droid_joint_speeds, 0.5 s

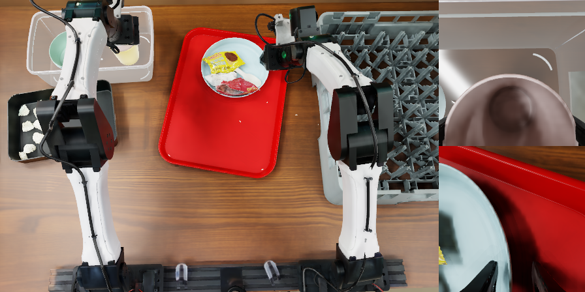R joints 7 142 109 -28 -19 2, 567 -121 23, 40 39 -83, 23 -92 -33, 28. L joints 2 144 135 -54 -1 3, 596 265 107, 46 1 -89, 2 -100 0, 76. Camera 17 27 914, 32 -1 -95, -3 -100 0

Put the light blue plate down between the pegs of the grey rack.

[0.00, 0.01, 0.02, -0.01, 0.00, 0.00, 1.00, 0.00, -0.01, -0.02, 0.01, -0.01, 0.01, 0.06]
